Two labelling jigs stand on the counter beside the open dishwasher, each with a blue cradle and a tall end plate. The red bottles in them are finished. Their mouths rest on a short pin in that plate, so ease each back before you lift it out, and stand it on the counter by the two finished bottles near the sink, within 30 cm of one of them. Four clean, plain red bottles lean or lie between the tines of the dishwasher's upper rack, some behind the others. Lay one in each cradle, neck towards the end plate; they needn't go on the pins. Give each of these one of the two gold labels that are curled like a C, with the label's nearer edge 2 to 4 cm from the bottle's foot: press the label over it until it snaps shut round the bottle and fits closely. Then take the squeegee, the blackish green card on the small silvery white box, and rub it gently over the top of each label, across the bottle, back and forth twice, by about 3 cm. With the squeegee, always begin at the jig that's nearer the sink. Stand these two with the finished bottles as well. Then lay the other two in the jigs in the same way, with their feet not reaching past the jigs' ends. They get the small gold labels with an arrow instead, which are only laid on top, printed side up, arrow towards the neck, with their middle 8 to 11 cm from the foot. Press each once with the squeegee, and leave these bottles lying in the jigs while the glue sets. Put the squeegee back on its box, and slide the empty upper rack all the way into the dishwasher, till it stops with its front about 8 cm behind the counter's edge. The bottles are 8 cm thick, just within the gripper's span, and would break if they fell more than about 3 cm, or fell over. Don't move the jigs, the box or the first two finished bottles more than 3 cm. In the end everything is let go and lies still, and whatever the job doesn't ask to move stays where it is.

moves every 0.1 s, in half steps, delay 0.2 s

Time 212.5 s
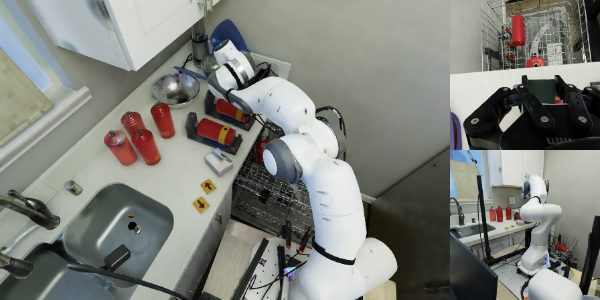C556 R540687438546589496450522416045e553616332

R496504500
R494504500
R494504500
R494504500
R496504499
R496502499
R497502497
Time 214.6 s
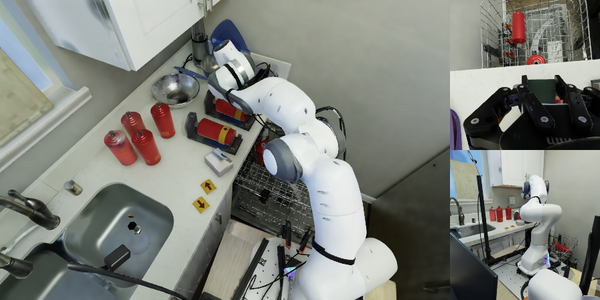C556 R539687439545589497450522416045e553616332

R486412474501502503490
R471418453504502506490
R470432448502502505490
R464456429504506508490
R460478419507508509490
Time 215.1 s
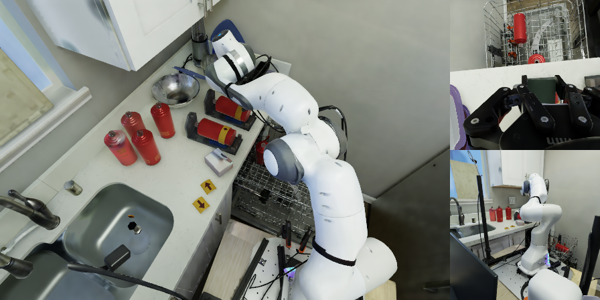C556 R536677438544590499449523417045e553613330

R457496414510508512490
R456502407510508512490
R458502401512510513490
R458502399512510513490
R472496419511508510490
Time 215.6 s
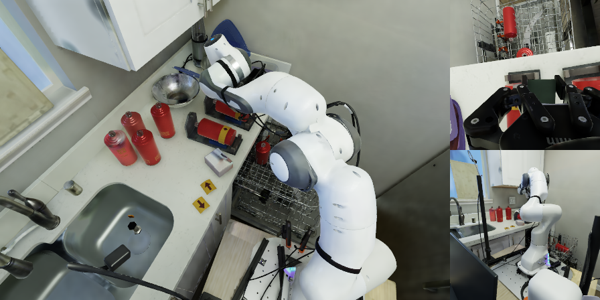C556 R527677429539592501446524420045e554603322

R475496418509508510490
R475498418508508512490
R468502414508510514490
R468504407507510515490
R470504403505512515490
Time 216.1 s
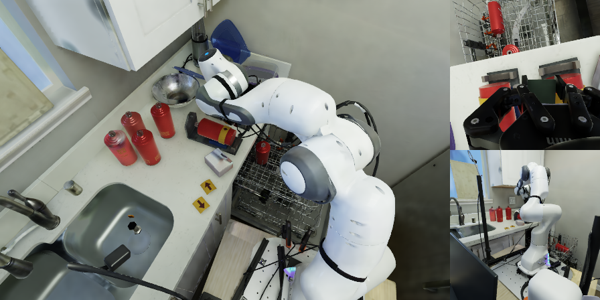C556 R519681415534594504441525423045e556593312

R475504401503512514490
R485496424502510511490
R489496426500510511490
R491498422498510512490
R489502415495512513490
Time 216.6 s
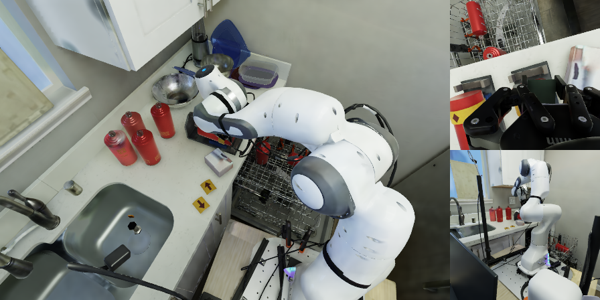C556 R511688397527596503434521428045e558587303

R491498426496510511490
R494500425493510512490
R493500421491512514490
R493504414489512513490
R494510419489512513490
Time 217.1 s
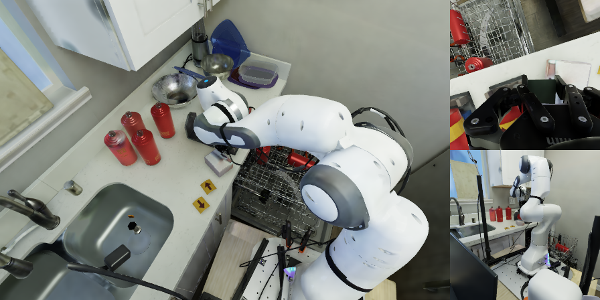C556 R509692385523597496430514430045e560584298

R494514430491510512490
R496512443494508511490
R495508456497508509490
R495500468497506508490
R494496481500504506490
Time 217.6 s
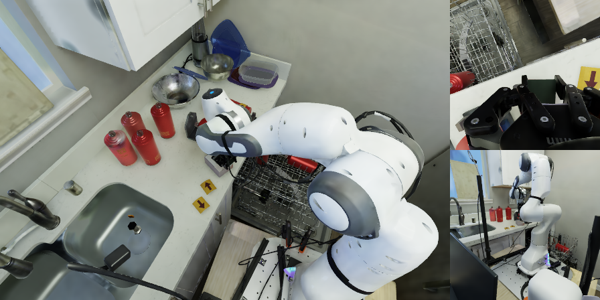C556 R508699370518597486425504434045e562582294

R494494493502504505490
R493494502504502506490
R492494504504502506490
R492496505504502506490
R491496507502502505490
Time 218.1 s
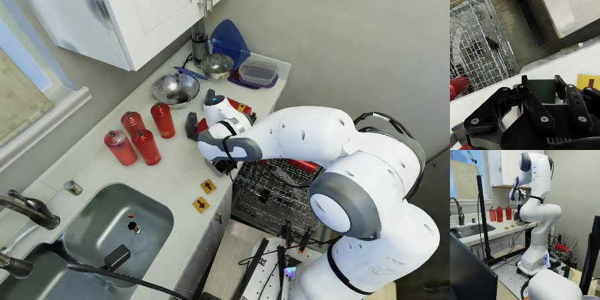C556 R508704365516597483424501435045e562582293

R490498509502502505490
R490494509
R490490511
R490490511
R490490511
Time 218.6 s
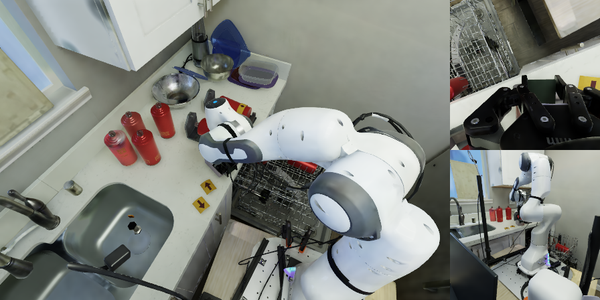C556 R509705365516597484424501435045e562582293

R490490511
R490490511
R492490510
R495490509
R497490508
R498490506
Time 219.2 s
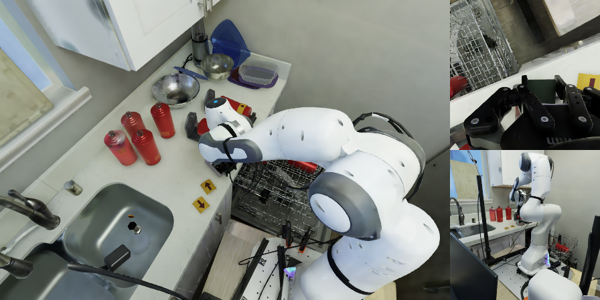C556 R508705365514598484423501436045e562582293

R497492503
R497494501
R499496497
R501498496
R503498497
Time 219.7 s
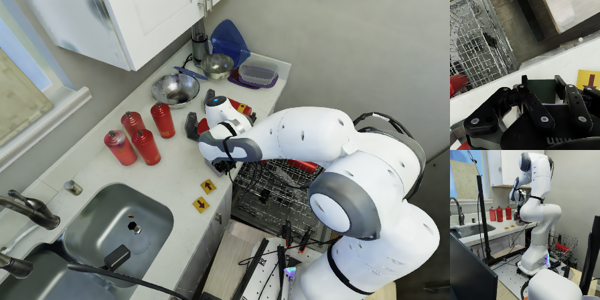C556 R507704366513598485423501436045e562582293

R503498497
R505498498
R503498497
R503498497
R503498497
R503498497
hold
R501498498500500500519
R500498500500500500519
R500498500500500500519
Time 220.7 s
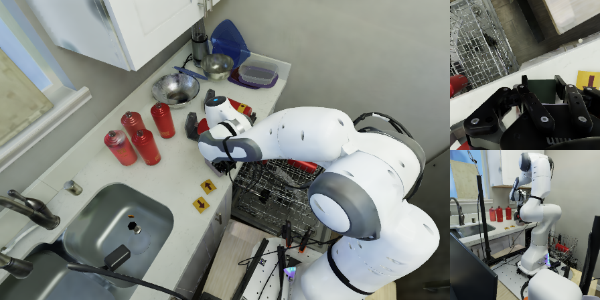C556 R507704366514598484423500436045e562582293

R500500500500500500510
R501454498500500500525
R503408499500500500524
R514368486502500501521
R525350473502500501512
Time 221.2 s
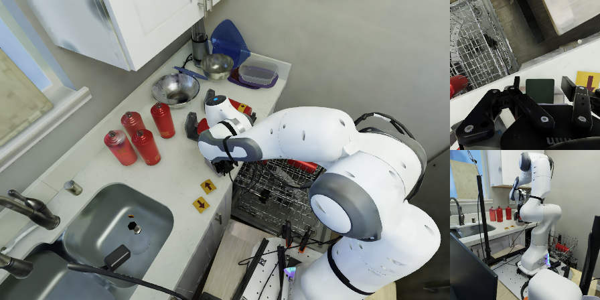C556 R507702366514598484423500436071e563581292

R523390472
R518440481
R512484492
R507512498
R506520500
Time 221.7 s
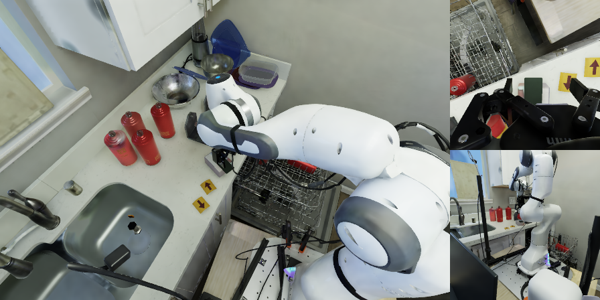C556 R510680362514598485424501436088e568577281

R504518501
R501514503
R500510506
R497506508
R497504509
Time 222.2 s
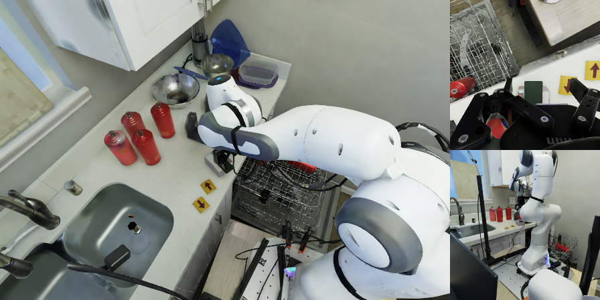C556 R511681361515598484424501436088e568577281

R497502508
R498502506
hold
hold
hold
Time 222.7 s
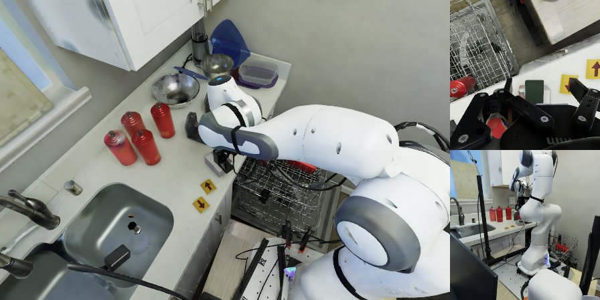C556 R511682362514598484423500436088e568577281

hold
R494498511501496503500e497502508
R477494545502490507500e487508529
R457490593504480512500e473520562
R437486647505468517500e455536599
R425490692508460520500e439554629
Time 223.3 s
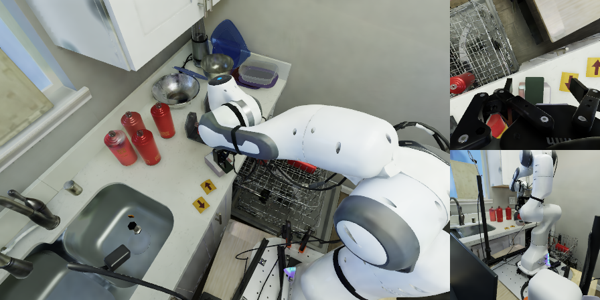C556 R509681365512598486425500433088e567578283

R425500720508456518500e428572648
R429512725512454515500e423588651
R435522710511454510500e425596641
R441524677512460507500e431592617
R451518627509470503500e445576584
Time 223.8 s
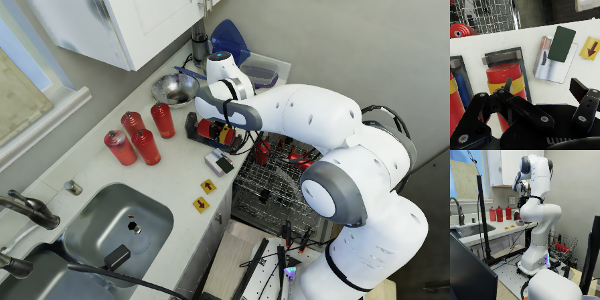C556 R501679393503600494442497418088e561584298

R461508575506482502500e460552551
R471498538503490499500
R479492518
R486492508
R490494503
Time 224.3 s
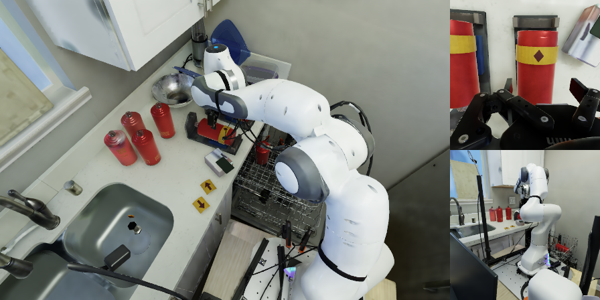C556 R495684416499600501458500409088e554595313

R495496502
R496498499
hold
hold
hold
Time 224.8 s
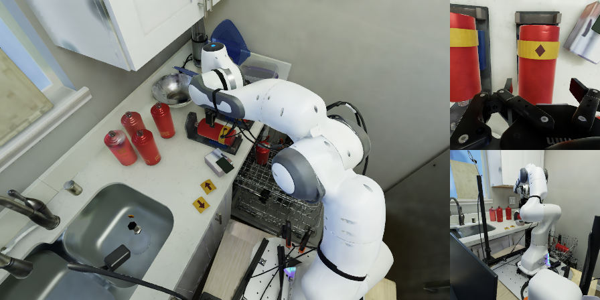C556 R493683417500600501459501409088e552596313

hold
hold
R501530498495502492500
R499560497491504484500
R497578501491504479500
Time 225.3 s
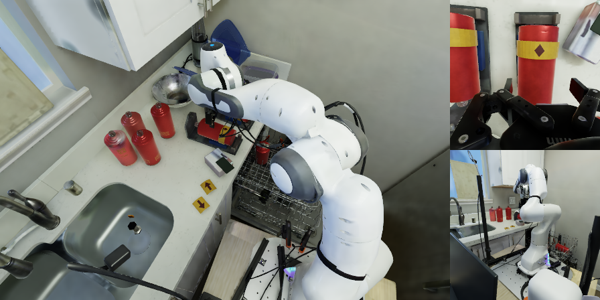C556 R493683417501600500459501409088e552597314

R495584507492504476500
R498576512496506477500
R500552513499506480500
R503538514502506484500
R506528513501506485500
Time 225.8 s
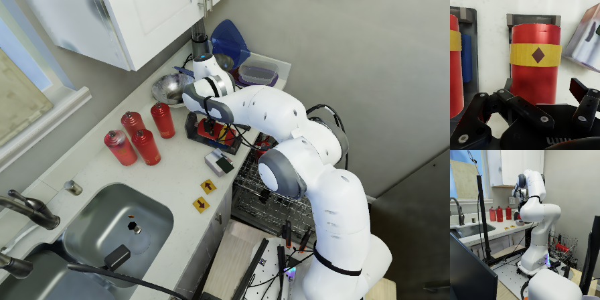C556 R493695414510599492460497409088e547604319

R507526511502506488500
R505518510502506490500
R505520508503506491500
R504518506503504491500
R506520507503504491500
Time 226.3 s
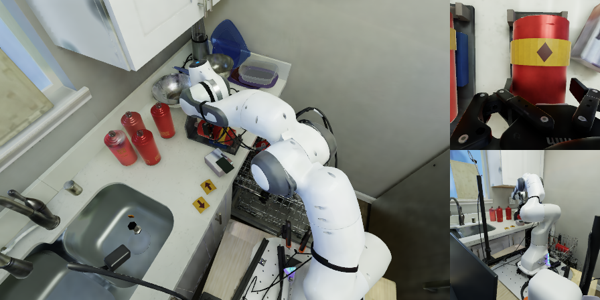C556 R493701415516598490459498409088e543610322

R507520505502504490500
R507520505502506490500
R505516504503506492500
R504510506503506492500
R504506506505506493500
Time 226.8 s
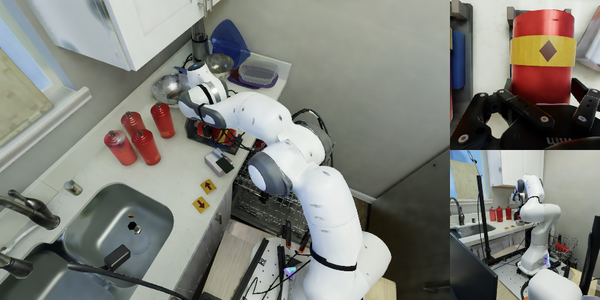C556 R493705415518598489459498409088e542612323

R504502506505506493500
R507500505504506495500
R507500505504504495500
R505500504504504495500
R503500503
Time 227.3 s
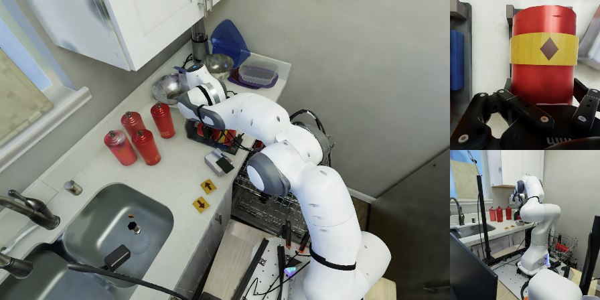C556 R493706416520597489458498409088e541614324

hold
hold
hold
hold
R500500500499500502472
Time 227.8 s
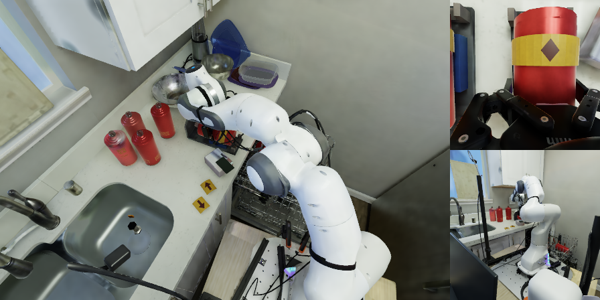C556 R493706416522597491457501410088e541614324

R501500498499500502472
R501500498499500502475
R501500498499500502478
R501500498499500502478
R501500498499500502478
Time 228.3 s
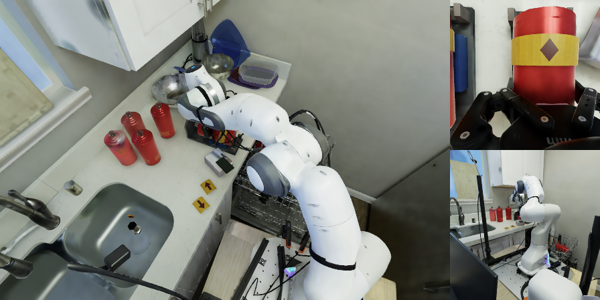C556 R493706416522597491457501410082e541613324

R503482497
R506464496
R516438491503500510490
R524412487508500518490
R532384482514498531490
R538366473518498543490
R544358463521496548490
R549360454522496549490
R539396453518496537490
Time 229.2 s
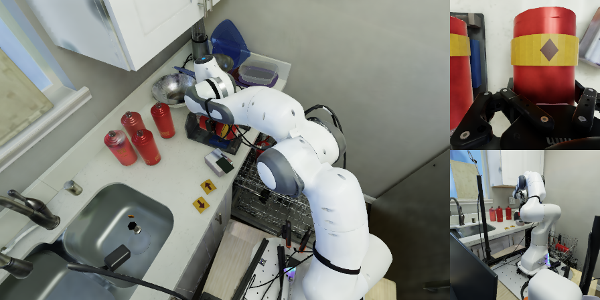C556 R496695418510599496455501411081e548604319

R527432457513496524490
R511462464508494514490
R498478478507494511490
R493480489507496509490
R495476496507496509490
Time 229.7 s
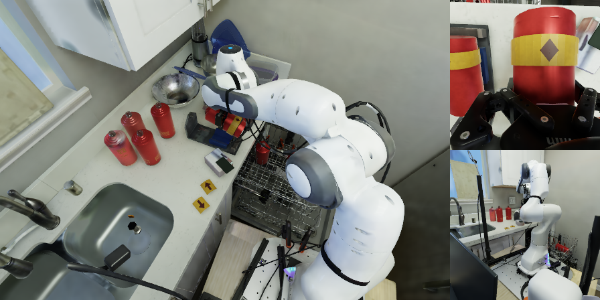C556 R502682413495600502455499411081e558590308

R499470497506496507490
R503472497504498506490
R503482499
R503494499
R501504503
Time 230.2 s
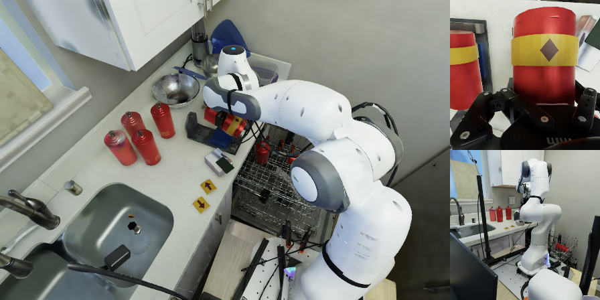C556 R501680412491599505457500410081e560588305

R499510504
R498508506
R498504506
R495502507
R495502507
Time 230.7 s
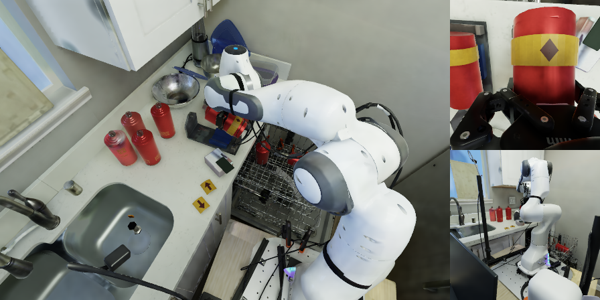C556 R502680411490599505457500410081e560587304

R495502507
R495502507
R495502507
R495500507
R496498505
R499498504
hold
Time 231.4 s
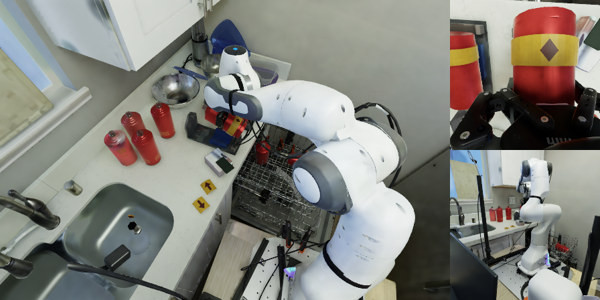C556 R502680412490599505457500410081e560587304

hold
hold
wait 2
R483490494511512493490
R466480488521524489490
R451470484532536484490
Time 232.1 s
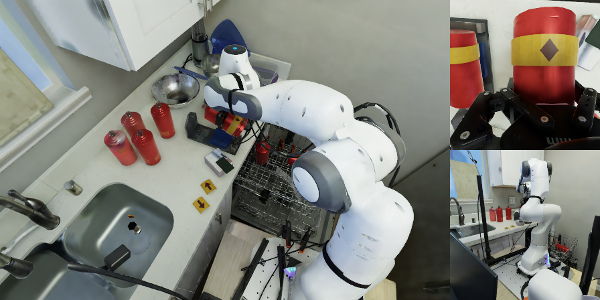C556 R501680412490599505457500410081e560587304

R443462475536540483490
R448458468540542483490
R457458467540544483490
R462460469542544486490
R465462472542544486490
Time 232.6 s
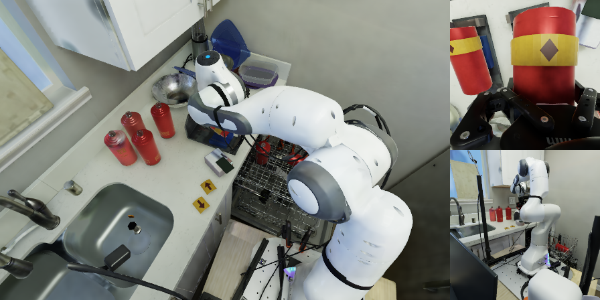C556 R490675411502597523440520422081e556587301

R467464473543542488490
R469466474542540490490
R470470476541538494490
R472472479542536496490
R471478485543534499490
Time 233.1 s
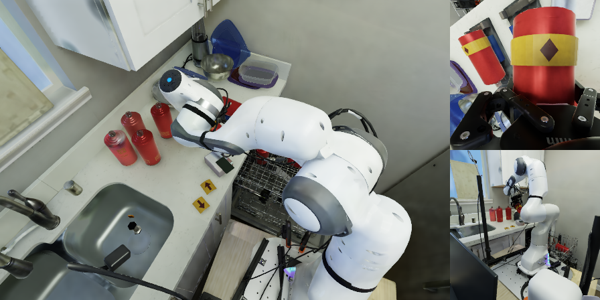C556 R480670407516590542426539445081e551586296

R471484487544532503490
R470490489543528505490
R469494491543526510490
R472498490545522512490
R474502488546520515490
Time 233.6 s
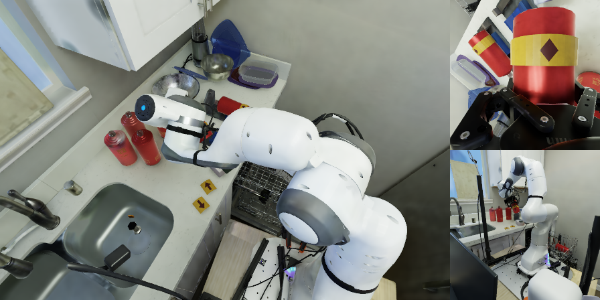C556 R470667403524577559415546474081e547587293

R477508487546516519490
R475510487547512522490
R475514487550508527490
R471518487551504530490
R471522485550502531490
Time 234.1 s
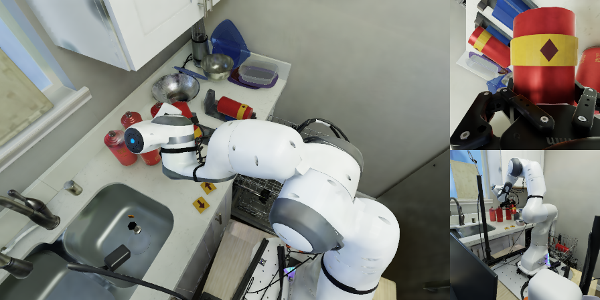C556 R463668401524562575408539498081e543588291

R470524484548500533490
R471524485545500529490
R473524486543500529490
R478524490540500523490
R483526494539502521490
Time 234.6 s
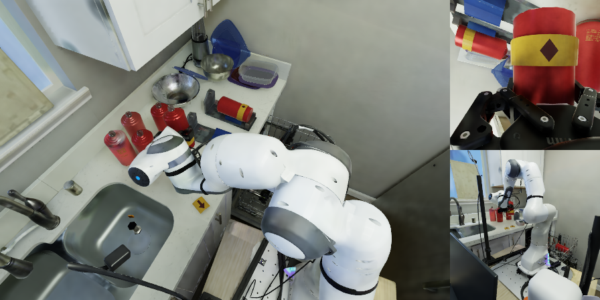C556 R457673400517542589402518510081e538590290

R489540500534500517490
R492552505529500513490
R497540508523500506490
R500536511516498502490
R498526512513498499490
